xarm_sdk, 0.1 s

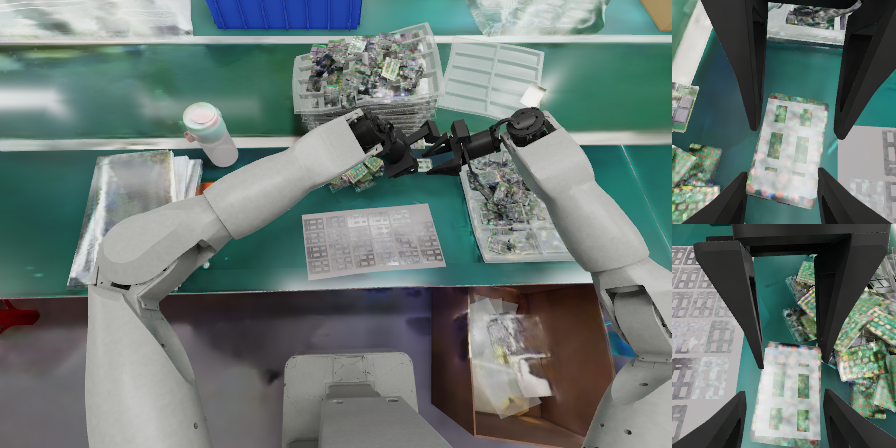R 674 -192 132, -4 83 -56, 100 7 3, 47. L 677 -147 124, 13 -66 -74, -98 -17 -1, 42. Camera 294 72 715, 35 -3 -94, -3 -100 2
right.set_servo_cartesian([674.4, -192.0, 131.5, 177.1, -56.1, 96.6])
right.set_gripper_position(442)
left.set_servo_cartesian([676.8, -146.9, 124.5, -179.0, -42.4, -80.8])
left.set_gripper_position(395)

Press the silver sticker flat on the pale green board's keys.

right.set_servo_cartesian([674.2, -191.0, 139.0, 175.9, -56.9, 97.7])
right.set_gripper_position(456)
left.set_servo_cartesian([676.8, -146.7, 124.3, -179.0, -42.3, -80.7])
left.set_gripper_position(282)
